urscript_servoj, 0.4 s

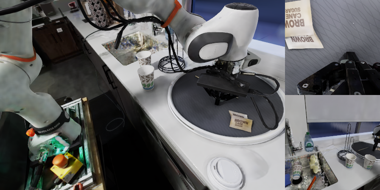R joints -19 35 -1 -100 2 138 -52, 638 -227 224, 4 0 -100, -51 86 -2, 0. Camera 264 -495 676, 19 71 -67, 90 -40 -16
servoj([-0.3243, 0.6098, -0.0202, -1.7377, 0.0421, 2.4047, -0.9093])
rq_move(255)

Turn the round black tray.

servoj([-0.3072, 0.5919, -0.0324, -1.7720, 0.0284, 2.3822, -0.8769])
